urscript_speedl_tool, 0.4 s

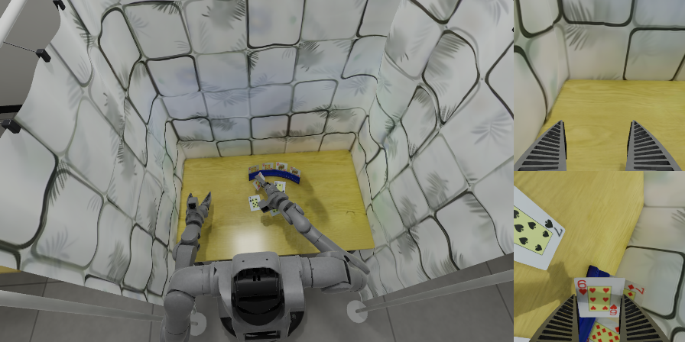R -17 1378 712, -43 49 76, -43 -85 30, 60. L -325 1346 621, -6 50 86, 100 -1 7, 89. Camera 1447, -2 87 49, 100 3 0

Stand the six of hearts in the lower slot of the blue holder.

speedl(in_tool([-0.004, 0.018, -0.002, -0.31, 0.05, 1.28]), a=5) # right
rq_move(150) # right
speedl(in_tool([0.000, 0.000, 0.000, 0.00, 0.00, 0.00]), a=5) # left
rq_move(64) # left
